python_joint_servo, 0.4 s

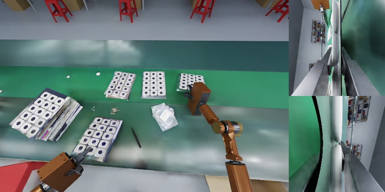R joints 145 -72 -82 -66 28 32 -97, 940 -396 74, 92 14 -37, 37 -1 93, 10. L joints 71 109 -69 -109 5 38 89, 584 102 83, 74 -58 -34, -38 6 -92, 10. Base. Camera 559 -168 626, 50 5 -86, 4 -100 -4
right.servo_j([2.529, -1.252, -1.426, -1.151, 0.483, 0.559, -1.687])
right.gripper.move(0.010)
left.servo_j([1.238, 1.902, -1.199, -1.909, 0.087, 0.660, 1.550])
left.gripper.move(0.010)
base.move(0.000, 0.000, 0.000)

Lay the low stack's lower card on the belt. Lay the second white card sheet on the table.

right.servo_j([2.532, -1.248, -1.427, -1.151, 0.483, 0.573, -1.691])
right.gripper.move(0.050)
left.servo_j([1.226, 1.882, -1.163, -1.911, 0.138, 0.688, 1.468])
left.gripper.move(0.050)
